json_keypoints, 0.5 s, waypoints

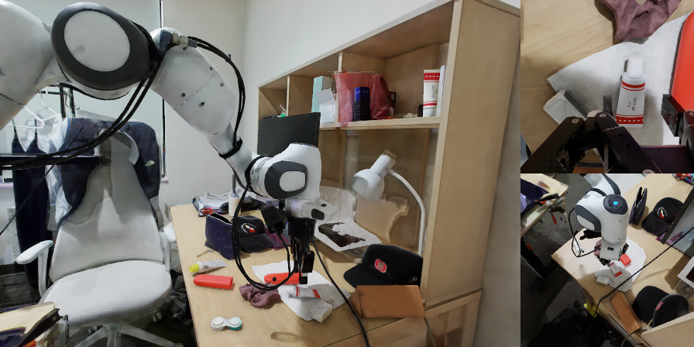R 688 -42 65, 1 -1 -100, 45 89 -1, 50. Camera 240 -503 426, 55 82 -14, 83 -56 2
{"arm": {"points": [686.6, -40.4, 185.2, 672.1, -73.2, 65.4, 703.7, -10.3, 65.0]}}

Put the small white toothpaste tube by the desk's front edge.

{"arm": {"points": [692.1, -39.8, 142.9, 675.9, -71.8, 23.0, 708.3, -8.7, 22.8]}}
